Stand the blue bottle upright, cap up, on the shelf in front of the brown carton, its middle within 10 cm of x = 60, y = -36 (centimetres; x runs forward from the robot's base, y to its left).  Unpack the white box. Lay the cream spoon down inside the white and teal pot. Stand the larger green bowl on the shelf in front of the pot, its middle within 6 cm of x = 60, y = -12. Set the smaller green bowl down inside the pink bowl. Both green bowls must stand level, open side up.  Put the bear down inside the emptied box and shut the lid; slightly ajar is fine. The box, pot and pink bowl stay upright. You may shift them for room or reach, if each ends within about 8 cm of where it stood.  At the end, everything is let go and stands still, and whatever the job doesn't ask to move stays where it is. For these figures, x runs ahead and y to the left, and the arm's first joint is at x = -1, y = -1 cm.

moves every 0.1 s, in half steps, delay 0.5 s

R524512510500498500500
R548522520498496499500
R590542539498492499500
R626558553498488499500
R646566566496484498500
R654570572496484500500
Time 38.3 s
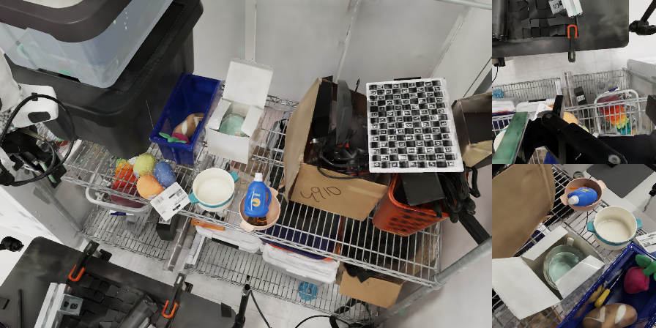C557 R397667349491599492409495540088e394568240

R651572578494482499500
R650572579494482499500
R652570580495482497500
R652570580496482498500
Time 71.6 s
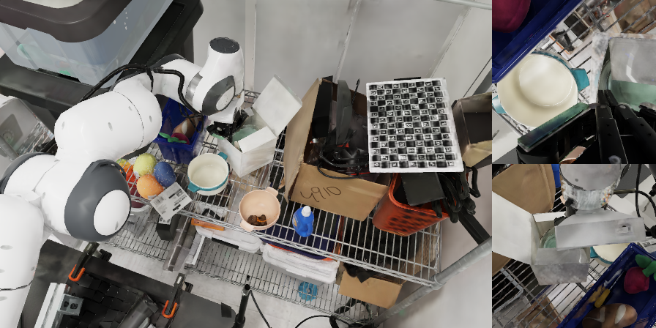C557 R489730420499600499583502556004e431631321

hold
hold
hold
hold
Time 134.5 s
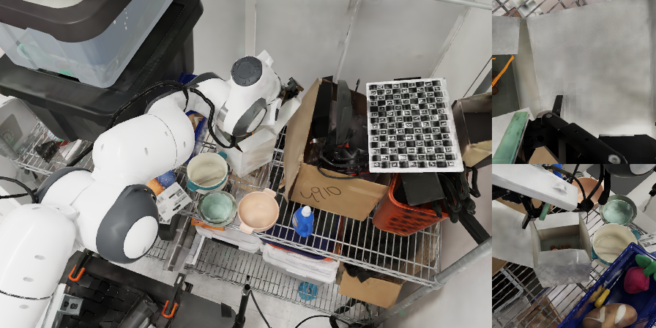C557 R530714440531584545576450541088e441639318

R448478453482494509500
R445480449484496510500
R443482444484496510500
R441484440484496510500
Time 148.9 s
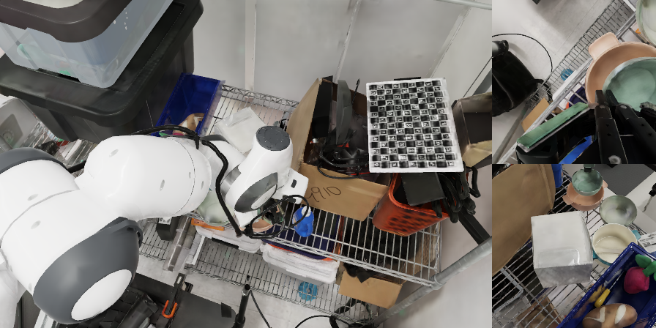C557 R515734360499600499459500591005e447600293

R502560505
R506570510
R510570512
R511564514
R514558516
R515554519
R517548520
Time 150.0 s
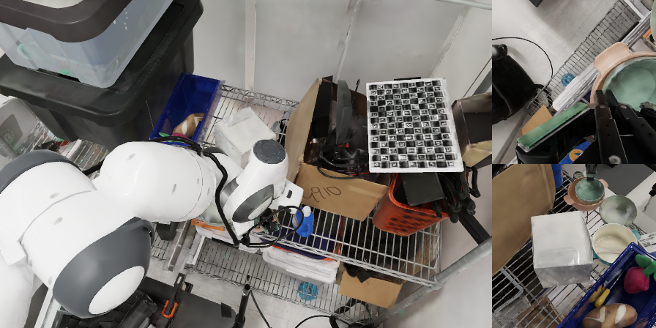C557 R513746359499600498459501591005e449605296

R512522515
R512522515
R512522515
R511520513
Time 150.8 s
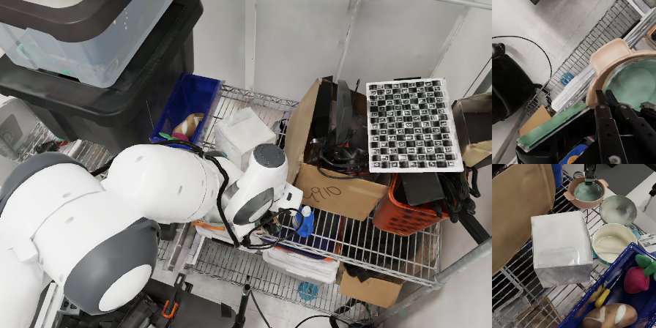C557 R514749360499600499459501591005e451607297

hold
hold
hold
hold
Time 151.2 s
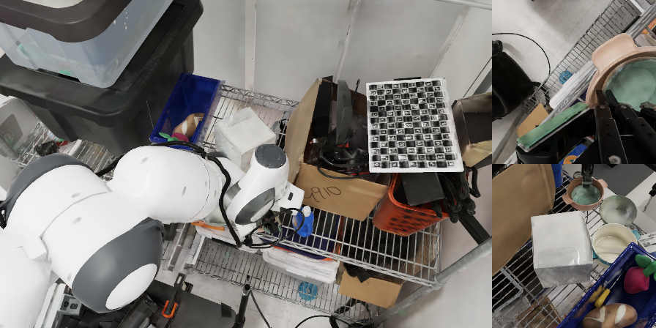C557 R515751361500600500459500591005e451609298

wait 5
R498502499500500500514
R498502499500500500505
R498502499500500500505
hold
R504488500
R504486500
R504486497
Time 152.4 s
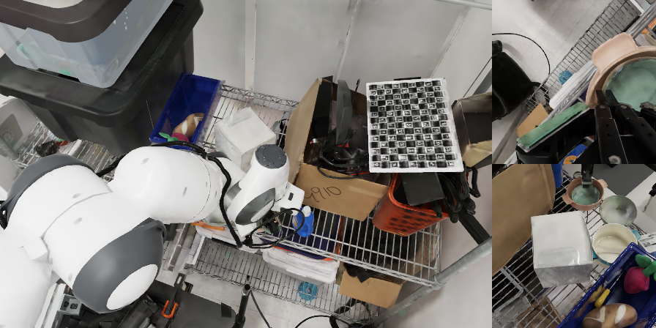C557 R515751361499600500459500591013e452610298

R501488498
R499488497
R496490498
R495490497
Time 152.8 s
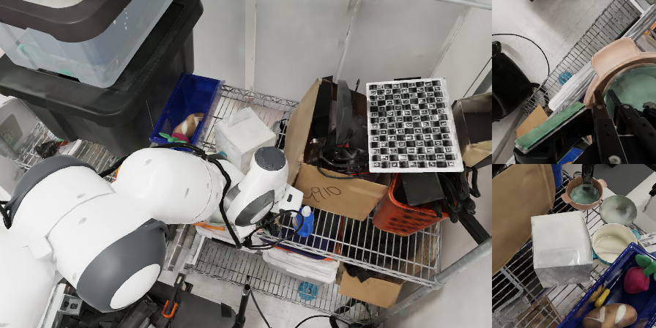C557 R515753361499600500459500591010e452611298

R495470497
R494450495
R488424489
R481404484
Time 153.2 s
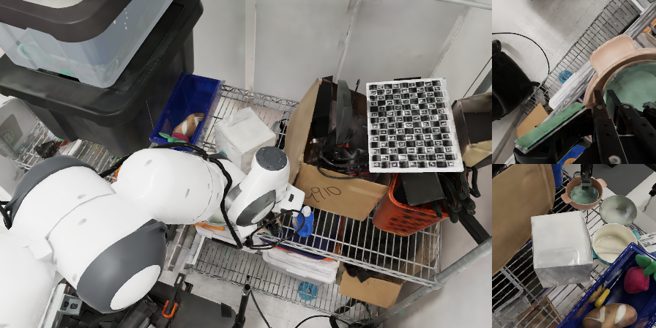C557 R515752362500600500459500591010e452610298

R462384469497500501510
R446372457497500501510
R435372447497500501515
R429374441497500501507
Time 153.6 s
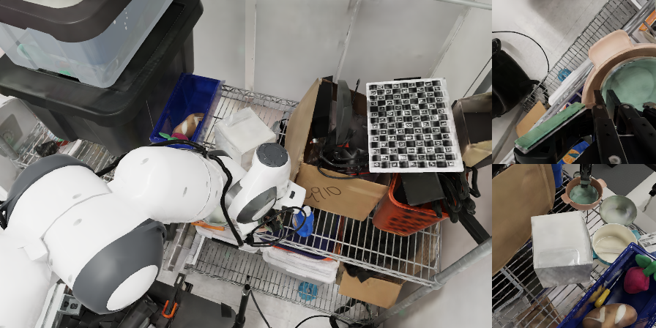C557 R516747363500600501459499591010e450607296

R435396447497500501509
R445418454
R461454467
R473480477
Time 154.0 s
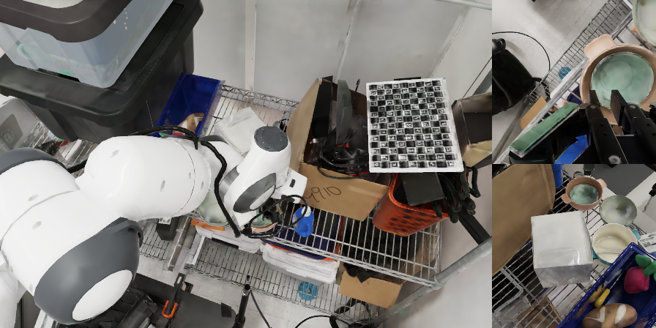C557 R513730361500600501459499591021e445596291

R483498485
R489506490
R494506495
R495504497
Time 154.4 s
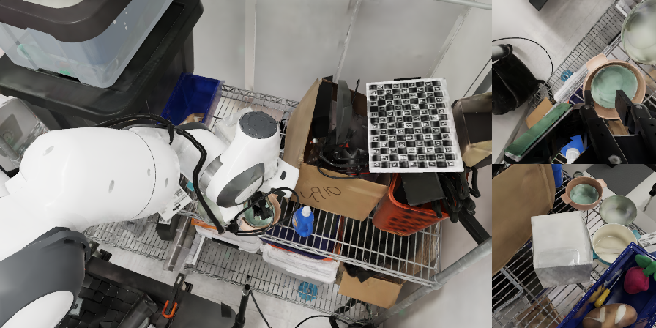C557 R507716356500600501459499591030e438586284

hold
hold
hold
hold
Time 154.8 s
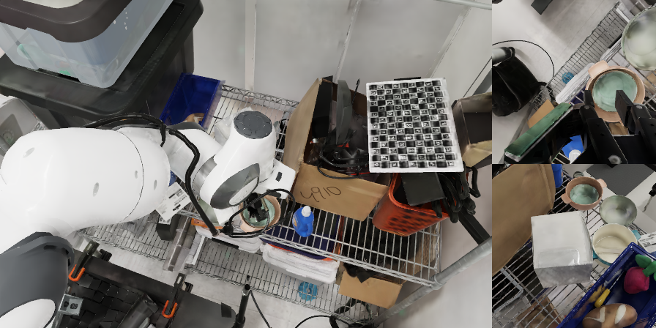C557 R504714353499600500459500591030e436584282

R504498497
R503498499
hold
hold
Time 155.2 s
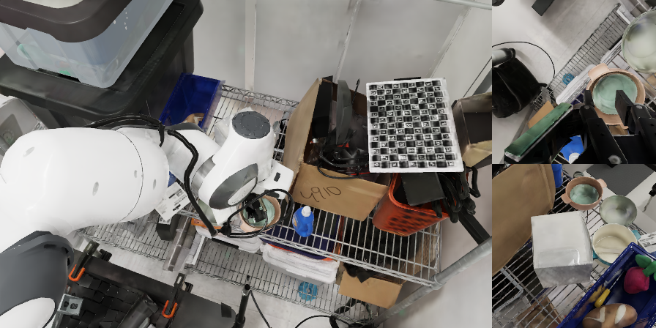C557 R503715353499600500459500591030e435584282

hold
hold
hold
hold
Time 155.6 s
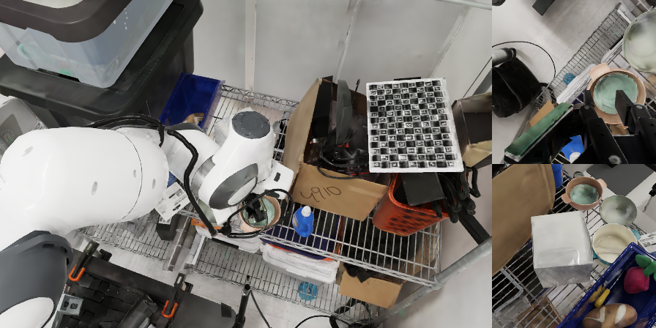C557 R504715353499600499459500591030e435584282

hold
hold
hold
hold
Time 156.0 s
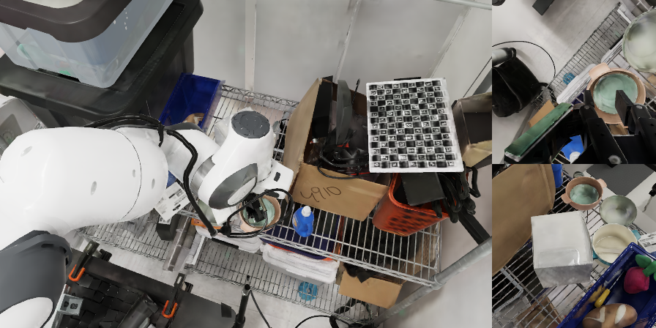C557 R504715353500600499459500591030e435583282

hold
hold
hold
hold
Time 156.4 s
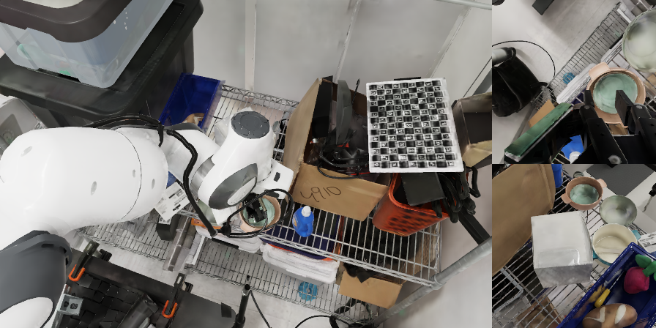C557 R504715353500600500459500591030e435583282

done
